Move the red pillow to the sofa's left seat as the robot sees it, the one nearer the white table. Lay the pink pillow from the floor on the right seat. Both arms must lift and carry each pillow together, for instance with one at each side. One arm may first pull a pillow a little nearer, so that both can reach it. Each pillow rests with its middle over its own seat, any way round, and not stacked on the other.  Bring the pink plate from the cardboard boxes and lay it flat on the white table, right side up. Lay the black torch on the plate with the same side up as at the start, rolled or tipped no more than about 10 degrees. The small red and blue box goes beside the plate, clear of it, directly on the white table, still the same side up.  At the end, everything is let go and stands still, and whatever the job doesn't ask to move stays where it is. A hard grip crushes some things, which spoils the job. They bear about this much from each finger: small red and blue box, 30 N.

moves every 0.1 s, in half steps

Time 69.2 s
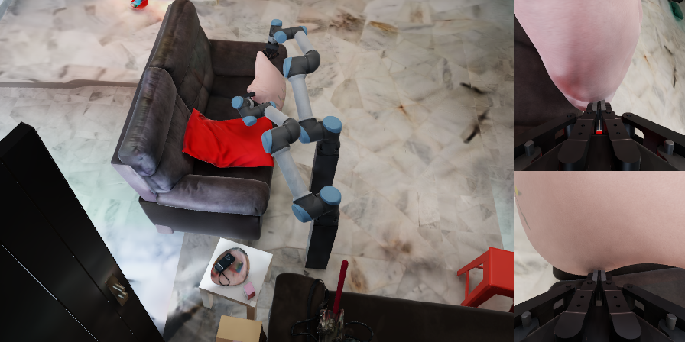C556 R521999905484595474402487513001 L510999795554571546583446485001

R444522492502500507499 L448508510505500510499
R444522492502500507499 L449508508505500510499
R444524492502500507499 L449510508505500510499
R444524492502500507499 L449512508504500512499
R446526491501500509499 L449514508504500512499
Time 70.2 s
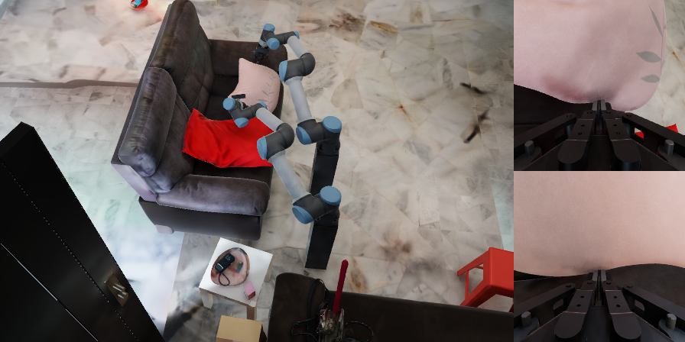C556 R500999907472594483404474513001 L487999797540577550591463483001

R458532488500500506499 L463522505503500511499
R458534488500500506499 L465524505503500511499
R460534487498500506499 L467524506503500511499
R462534488498500506499 L467524504503500511499
R462534488499500504499 L469524505503500511499
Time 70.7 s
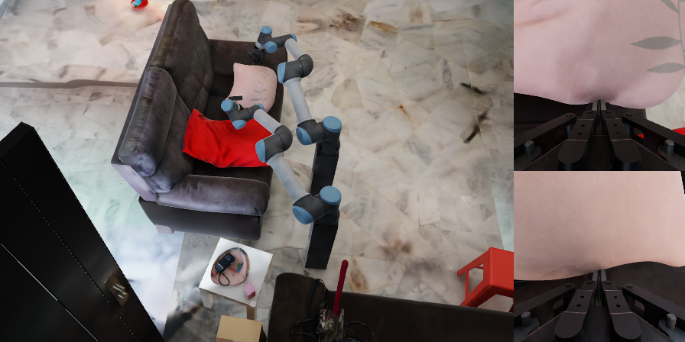C556 R492999907466593486406468513001 L479999798533579551594472483001

R466532487499500504499 L473520504503500509499
R468530488499500504499 L477518505503500509499
R479522487 L488508504
R487518487 L494502504
R494512485 L501498503
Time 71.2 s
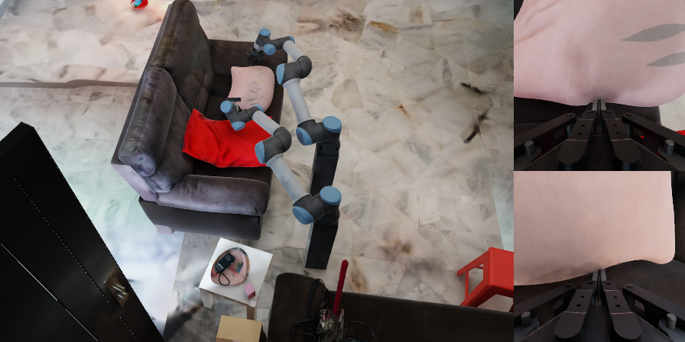C556 R488999908464592487407466513001 L475999798529580552596476484001

R494512485 L503496503
R494512487 L503496503
R494512487 L503494505
R494512487 L503494505
R494510485 L503494503
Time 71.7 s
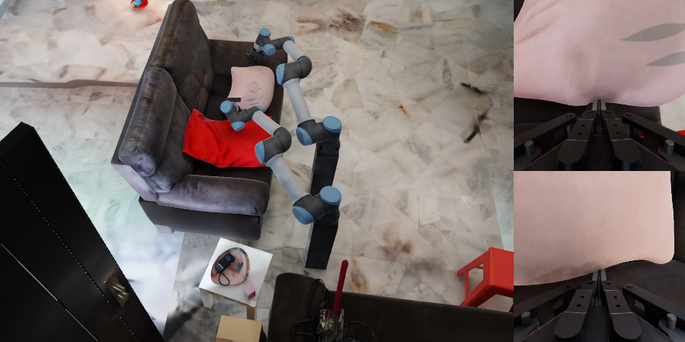C556 R488999908464592487407466513001 L475999798529580552596476484001

R494510485 L503494503
R496508499 L502492492
R497506510 L499490483
R503492511 L503476478
R510478508500500500499 L502462480
